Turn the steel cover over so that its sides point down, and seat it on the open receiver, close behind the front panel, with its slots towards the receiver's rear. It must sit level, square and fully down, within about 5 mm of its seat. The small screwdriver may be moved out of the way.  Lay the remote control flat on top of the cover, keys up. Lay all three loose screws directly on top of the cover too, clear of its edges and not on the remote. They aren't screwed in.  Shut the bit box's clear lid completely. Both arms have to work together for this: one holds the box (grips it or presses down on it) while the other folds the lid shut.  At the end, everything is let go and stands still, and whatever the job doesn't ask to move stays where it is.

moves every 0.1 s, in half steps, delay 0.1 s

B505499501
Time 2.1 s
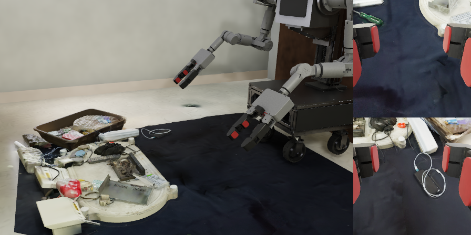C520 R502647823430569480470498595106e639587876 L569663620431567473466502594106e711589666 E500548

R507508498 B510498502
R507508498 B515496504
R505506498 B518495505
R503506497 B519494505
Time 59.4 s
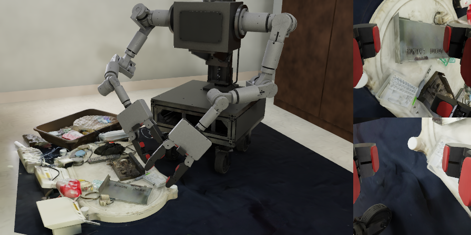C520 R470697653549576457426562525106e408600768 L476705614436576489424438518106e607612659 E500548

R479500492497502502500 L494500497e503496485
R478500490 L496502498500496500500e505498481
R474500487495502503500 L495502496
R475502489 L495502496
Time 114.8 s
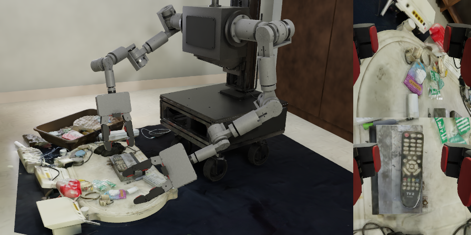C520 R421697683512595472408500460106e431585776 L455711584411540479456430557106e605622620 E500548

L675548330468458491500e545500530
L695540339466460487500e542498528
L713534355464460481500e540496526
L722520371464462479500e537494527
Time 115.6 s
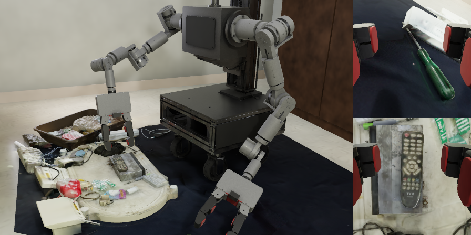C520 R421697683512595472408500460106e431585776 L543720528450532420414479546106e622620631 E500548

L675474460476476475500e522492517
L650472472479482477500e516494513
L618472482483486482500e515494510
L584478489489490488500e510496507
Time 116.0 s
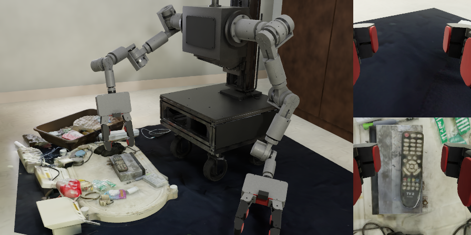C520 R421697683512595472408500460106e431585776 L576714521468525409406501534106e626619634 E500548

L547486495493494493500e507498504
L514496500e502498501
hold
hold
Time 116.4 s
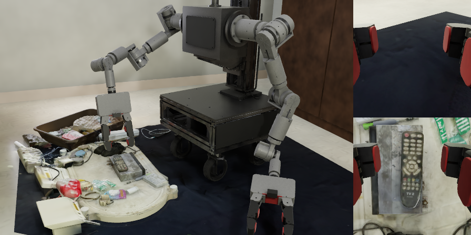C520 R421697683512595472408500460106e431585776 L582712521471523407405505531106e626619634 E500548

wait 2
B498497496
B495492491
B493488487
B490485485
B489483483
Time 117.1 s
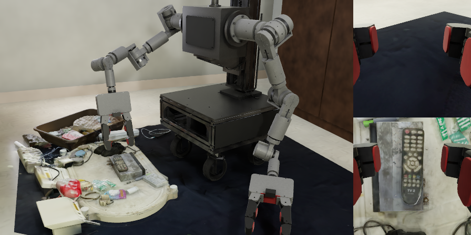C520 R420697687512595472408500461106e431585780 L579712523469523408406505533106e625619635 E500548

B489483482
B489483482
B489483482
B490483482
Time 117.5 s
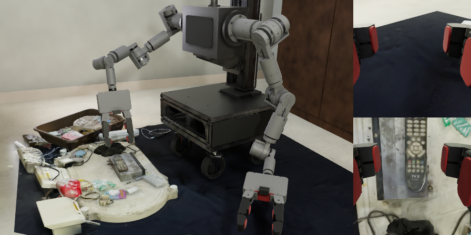C520 R418697696511595472407500464106e433585789 L572712527466523409407505536106e622619639 E500548

B490483482
B490483482
B489483482
B489482482
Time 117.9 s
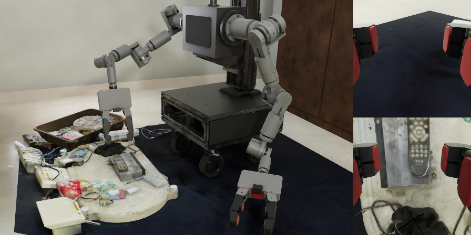C520 R417697706510595471406500467106e434585798 L566712532464523410408505539106e618619642 E500548

B489482482
B489482482
B489482482
B489483482
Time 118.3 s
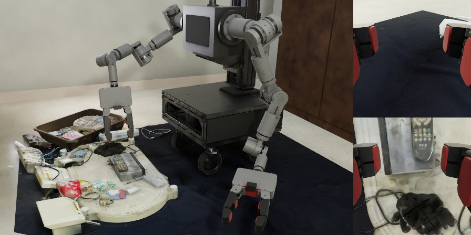C520 R416697716509595471405500470106e436585807 L559712537461523411409505541106e615619645 E500548

B489483482
B490483482
B490483482
B490483482
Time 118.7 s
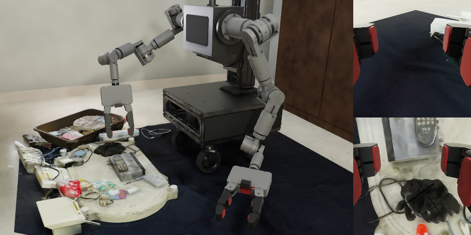C520 R416697725508595471404500473106e439585816 L553712542458523412410505544106e612619648 E500548

B489483482
B489482482
B489482482
B489482482
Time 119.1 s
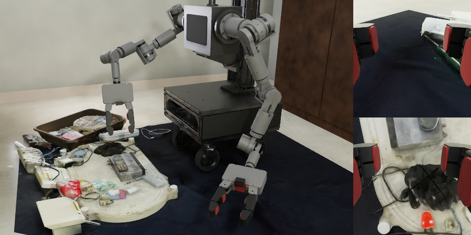C520 R415697735507595470403500476106e441585825 L547712548455523414412505547106e610619652 E500548

B489482481
B490483482
B490483481
B490483482
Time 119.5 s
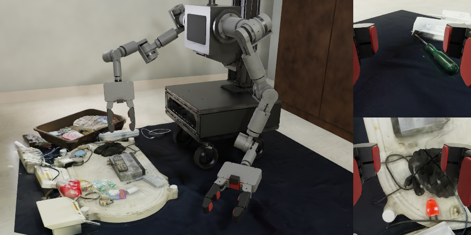C520 R415697745506595470402500479106e444585834 L540712553452523415414505550106e607619656 E500548

B489483482
B489482482
B489482481
B489482481
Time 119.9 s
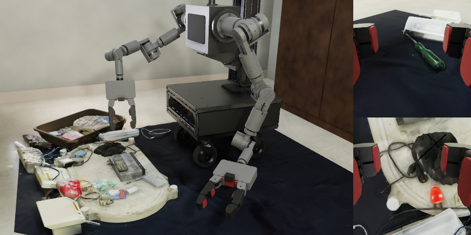C520 R416697754505595470402500482106e447585843 L535712559450523417415505553106e604619659 E500548

B490482482
B490483482
B490483482
B490483482
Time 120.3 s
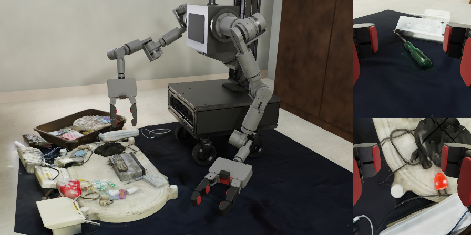C520 R416697764504595470401500485106e451585852 L529712565447523418417505555106e602619663 E500548

B489483482
B489482482
B489482482
B489482482
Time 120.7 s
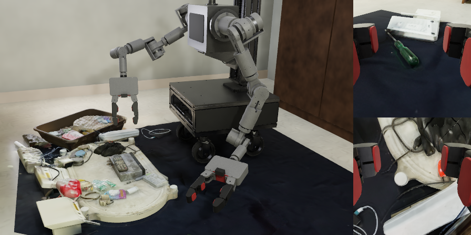C520 R417697774503595470401500489106e454585860 L524712571445523420419505558106e599619667 E500548

B490482482
B490483481
B490483482
B490483482
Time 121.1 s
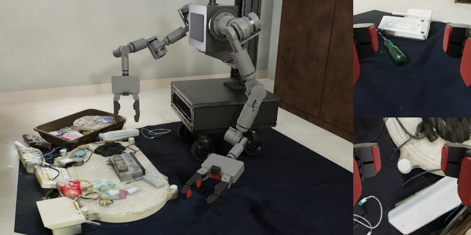C520 R419697784502595470400500492106e458585869 L518712578442523422421505561106e597619671 E500548

B490483482
B489482482
B489482481
B489482481
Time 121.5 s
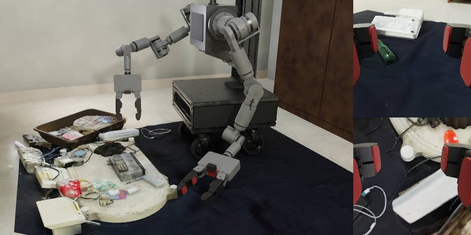C520 R420697793501595470400500495106e463585877 L513712584440523424423505563106e595619675 E500548

B490482482
B490482482
B490483482
B490483482
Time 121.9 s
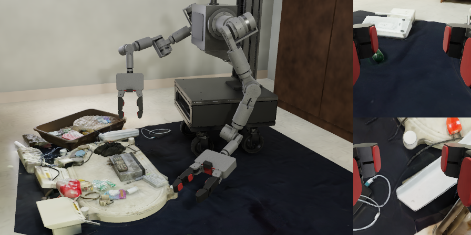C520 R422697803500595470400500498106e467585885 L508712591437523426425505566106e593619679 E500548

B490483482
B490482482
B490482482
B489482481
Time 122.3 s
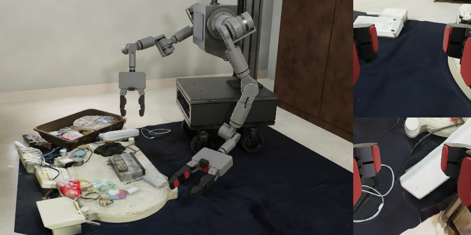C520 R424697812499595470400500501106e472585893 L504712598435523428427505568106e591619683 E500548

B489482481
B489482482
B490482482
B490483482
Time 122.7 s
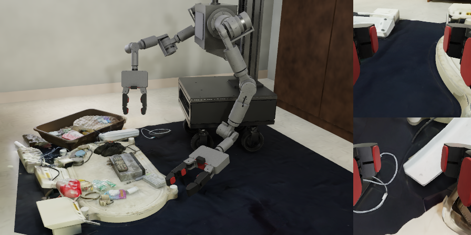C520 R427697822498595470400500505106e477585901 L499712605432523430429505570106e589619687 E500548

B490483482
B490483481
B490482482
B490482482
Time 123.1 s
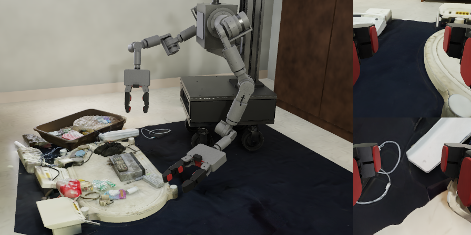C520 R429697831497595470400500508106e482585909 L495712612430523432431505572106e588619691 E500548

B490482482
B490482482
B490482481
B490483481
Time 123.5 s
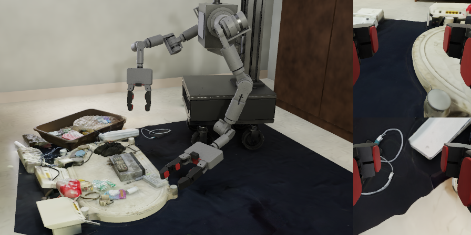C520 R432697840496595470401500511106e488585916 L491712619428523434434505575106e586619695 E500548

B490483482
B490483482
B490482482
B490482482
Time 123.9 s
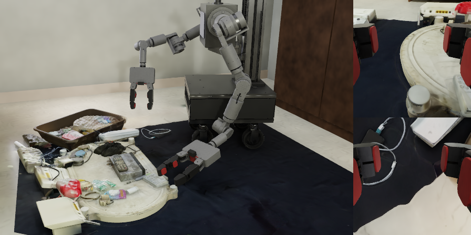C520 R436697849495595470401500514106e494585923 L487712627426523437436505577106e585619700 E500548

B489482482
B489482482
B490482482
B490482482
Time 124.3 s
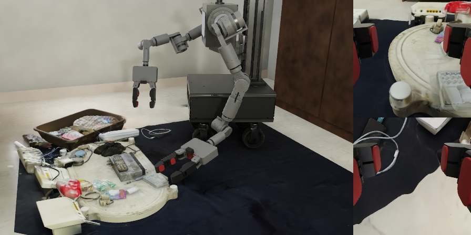C520 R439697858494595470402500517106e500585931 L484712634424523439439505579106e583619704 E500548

B490482482
B490483482
B490483482
B490483482
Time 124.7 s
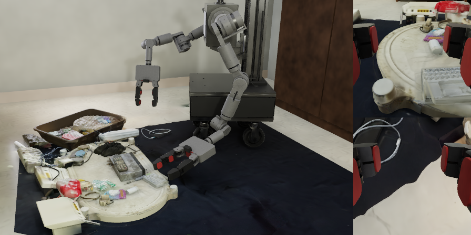C520 R443697867493595470402500520106e506585938 L480712642422523442441505581106e582619708 E500548

B490482482
B490482481
B490482481
B490482482
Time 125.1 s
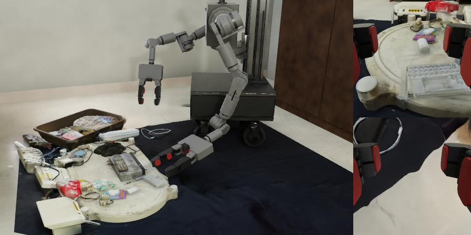C520 R448697876492595471403500524106e512585944 L477712649420523444444505583106e581619713 E500548

B490482482
B490482482
B490482482
B490483482
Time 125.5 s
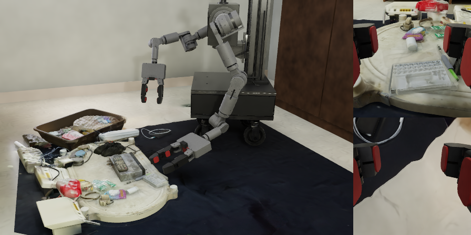C520 R452697885492595471404500527106e519585951 L475712657419523447446505584106e581619717 E500548

B490483482
B490483482
B490482482
B490482482
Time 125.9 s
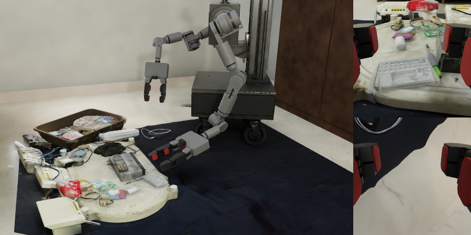C520 R457697893491595471405500530106e526585957 L472712665417523449449505586106e580619721 E500548

B490482481
B490482481
B490482482
B490482482
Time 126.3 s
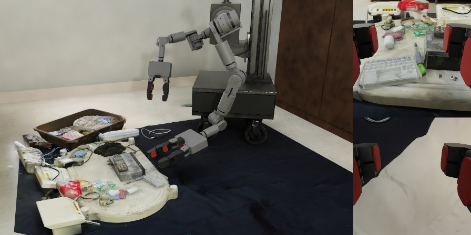C520 R462697902490595471406500533106e533585963 L470712673415523452452505588106e579619726 E500548

B491482482
B491483482
B491483482
B490483482
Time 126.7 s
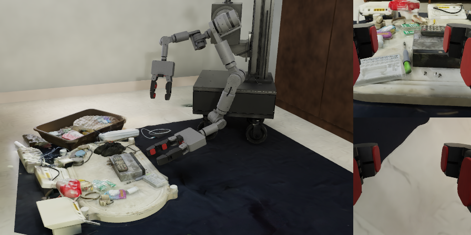C520 R467697910489595472407500536106e540585969 L468712681414523455455505589106e579619731 E500548

B490482482
B490482482
B490482482
B490482481
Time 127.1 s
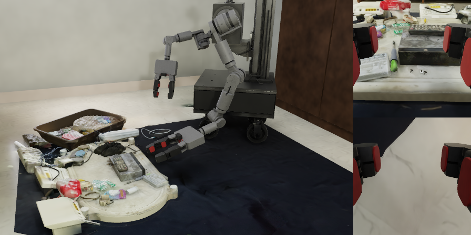C520 R473697918488595472408500539106e547585974 L466712689412523458458505590106e579619735 E500548

B493487486
B496491491
B498495495
hold
